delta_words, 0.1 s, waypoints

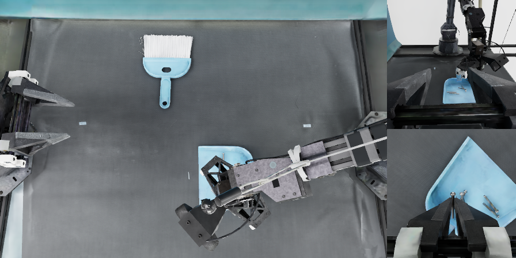R 73 760 76, 1 100 0, -67 0 74, 2. L -215 528 173, 100 -2 -1, -1 -1 -100, 48. Camera 815, -1 96 28, 100 1 0

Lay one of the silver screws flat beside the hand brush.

R left 28 away 36 cw 9 close 2 L right 0 tipleft 1 open 1
